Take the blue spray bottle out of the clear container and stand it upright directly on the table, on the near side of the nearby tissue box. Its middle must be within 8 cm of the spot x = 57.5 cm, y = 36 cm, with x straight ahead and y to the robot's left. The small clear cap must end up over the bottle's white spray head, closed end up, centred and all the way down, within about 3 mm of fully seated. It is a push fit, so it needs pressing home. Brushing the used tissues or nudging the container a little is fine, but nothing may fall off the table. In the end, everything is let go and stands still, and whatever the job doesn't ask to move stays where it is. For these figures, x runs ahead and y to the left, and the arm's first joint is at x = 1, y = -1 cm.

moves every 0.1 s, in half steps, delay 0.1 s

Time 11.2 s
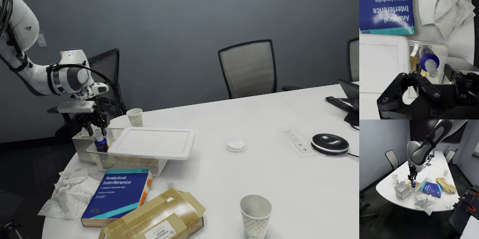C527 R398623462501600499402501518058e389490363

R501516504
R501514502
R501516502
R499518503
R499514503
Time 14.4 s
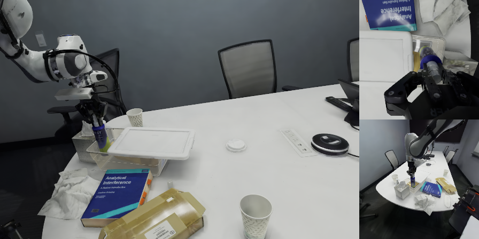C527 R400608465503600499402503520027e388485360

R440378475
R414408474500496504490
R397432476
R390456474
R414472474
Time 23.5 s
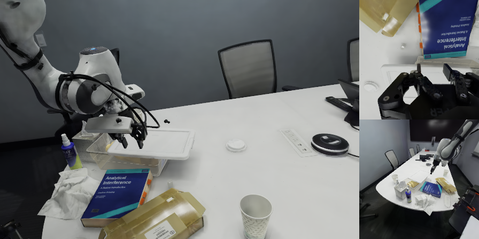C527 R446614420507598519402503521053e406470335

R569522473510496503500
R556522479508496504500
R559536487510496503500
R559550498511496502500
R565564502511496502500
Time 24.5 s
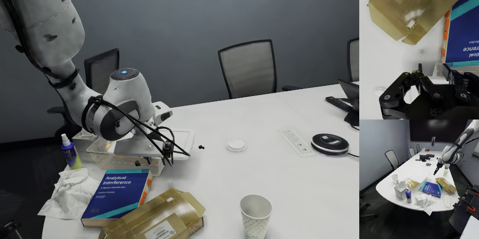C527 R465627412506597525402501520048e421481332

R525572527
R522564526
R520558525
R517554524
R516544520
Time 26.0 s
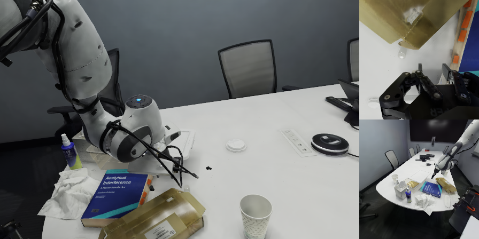C527 R468646417506596526402501521048e428498340

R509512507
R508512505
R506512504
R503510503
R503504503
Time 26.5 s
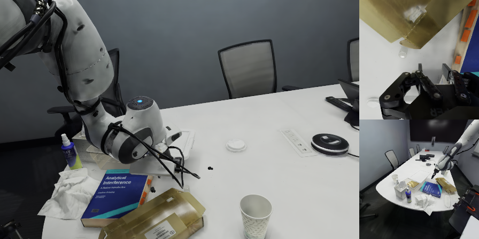C527 R469647418506596526402501519048e429499340

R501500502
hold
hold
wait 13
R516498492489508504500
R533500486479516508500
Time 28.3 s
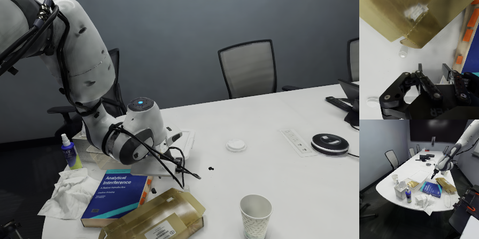C527 R470647418507596527402502519048e429500340

R559502476470522511500
R581502477467524510500
R567502486476520509500
R556524490476520509500
R540546494478520510500
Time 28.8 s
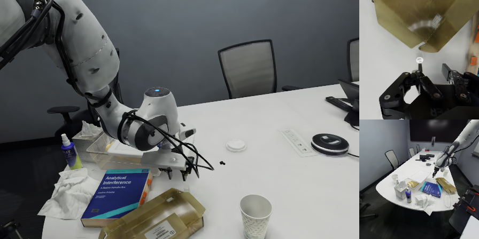C527 R480646413505599511404502528048e427500343

R535562498478518510500
R525558504484514508500
R516558509491510505500
R508554510495508504500
R503550509497506503500
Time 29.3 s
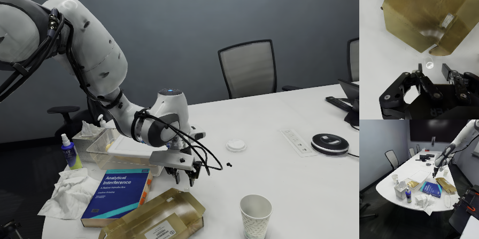C527 R485652411503600500406502535048e427506346

R503546508497504503500
R503542508498504505500
R502534506498504505500
R502532506500504504495
R501532504499504503495
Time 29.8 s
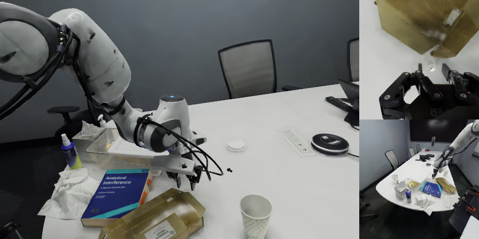C527 R486656411502600500407502536047e428511348

R500534504
R500530504
R500526506
R502522506
R502520506
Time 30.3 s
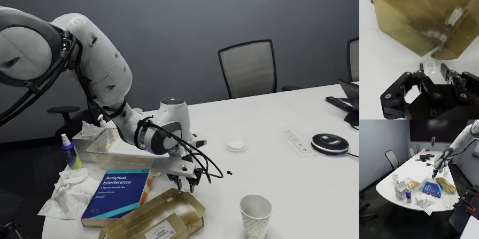C527 R485659411502600499407502536043e428513348

R502518506
R502520506
R500518504
R499514503
R501506502
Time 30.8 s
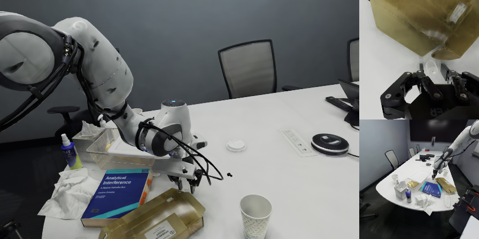C527 R486661412502600500407502537043e428514348

hold
R499496498
R499496498
R497496497
R497496497
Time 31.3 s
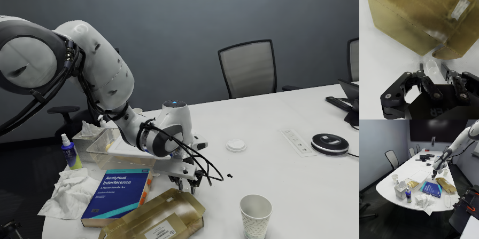C527 R486661412501600499407502537043e428516349

R497498497
R497496497
R497496497
R497496497
R497496497
R497496497
R497496497
R497496497
R497496499
R499498498
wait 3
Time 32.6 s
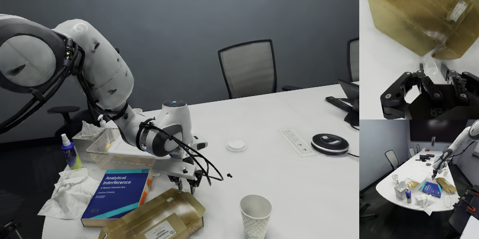C527 R486661412501600499407501537043e428515349

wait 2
R500500500500500500460
R500500500500500500460
R500500500500500500460
R500500500500500500469
R500500500500500500475
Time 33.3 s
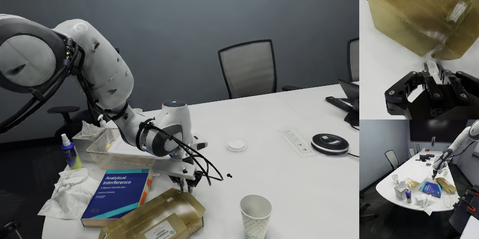C527 R485661412501600499407501537025e428515349

R500500500500500500475
R500500500500500500475
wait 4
R500476500
R500452500
R500414500
R497384499
R489360498
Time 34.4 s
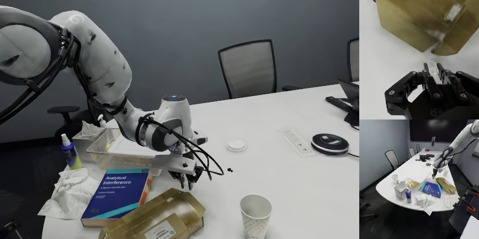C527 R487655413502600499407502537025e427510348

R478344499
R450348508
R426354514
R408390521
R402420523
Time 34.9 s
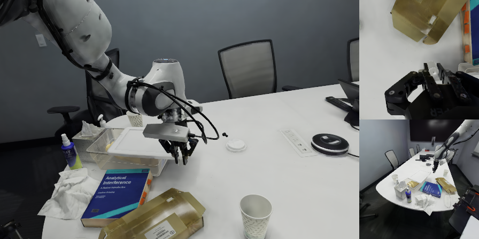C527 R483628415502600499407502537025e421491344

R403444525
R428468518
R431476521
R428480524
R420480532
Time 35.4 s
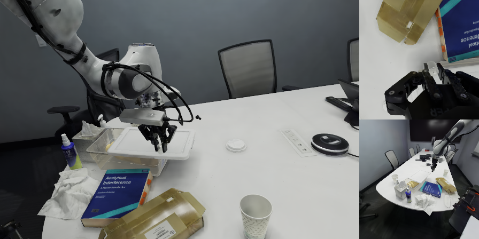C527 R467618419501600498407502537025e412481343

R434482530
R433482533
R430482536
R423480539
R438484535
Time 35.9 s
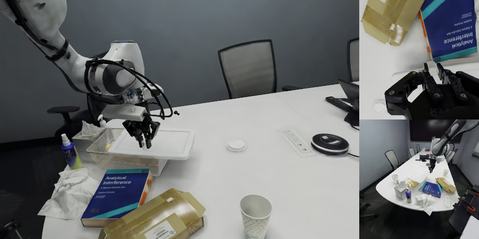C527 R453616424500600498407501537025e406477344

R437482536
R435482537
R425480540
R440482535
R437482536
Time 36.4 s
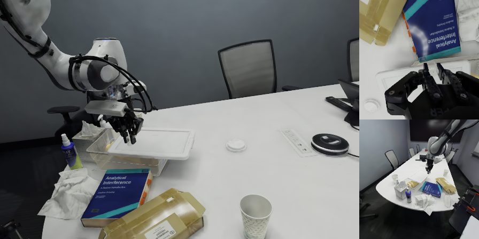C527 R438613430500600498407501537025e401475345

R433482537
R424480543
R441484537
R439482537
R437482536
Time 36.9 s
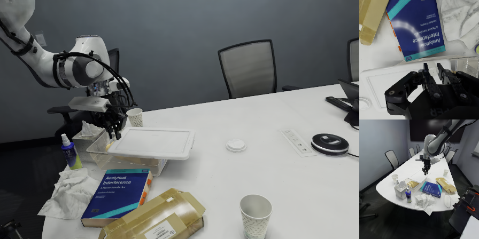C527 R425611435500600498407501538025e395473347

R425480540
R440482533
R438482534
R436480534
R427480540
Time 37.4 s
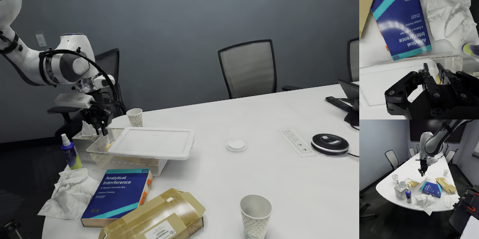C527 R411608441500600499407500538025e390472348

R443482536
R440482539
R437480542
R428478548
R444482544
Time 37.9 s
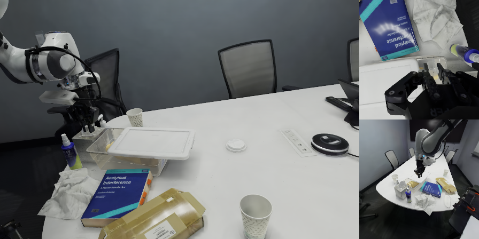C527 R398606445500600499407500538025e386471349

R440482545
R437482549
R428482552
R443488547
R440498550
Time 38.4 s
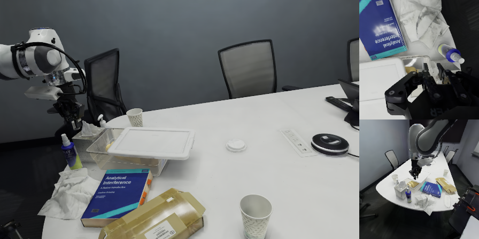C527 R384602450500600499407501538025e381471350

R438506552
R436512553
R451514548
R459520545
R469524543
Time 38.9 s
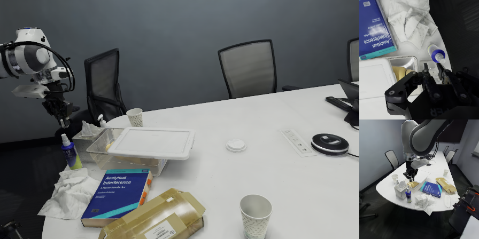C527 R372602454501600499407501537025e377473353

R471524543
R472524540
R476520539
R481518537
R485518535
